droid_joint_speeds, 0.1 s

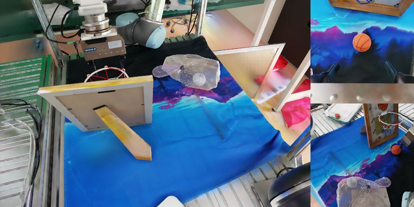R joints -48 -116 123 -106 -79 -46, 361 -140 140, 25 0 -97, 0 -100 0, 93. Camera 1030 -135 660, -64 17 -75, 28 96 -2

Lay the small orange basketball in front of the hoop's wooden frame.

done
